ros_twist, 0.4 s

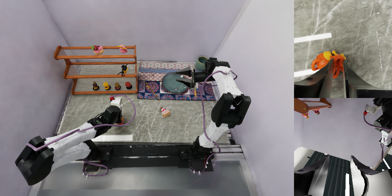R 352 -187 297, 15 93 -34, -95 4 -31, 43. L 228 167 63, 74 -18 -64, -17 -98 8, 20. Camera -122 8 859, 52 -2 -86, -2 -100 2

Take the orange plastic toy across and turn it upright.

right_twist: {linear: {x: -0.006, y: 0.005, z: 0.001}, angular: {x: -0.23, y: -0.63, z: 0.18}}
right_gripper: {position: 0.041}
left_twist: {linear: {x: 0.034, y: -0.046, z: 0.110}, angular: {x: -0.36, y: 0.10, z: 0.27}}
left_gripper: {position: 0.000}
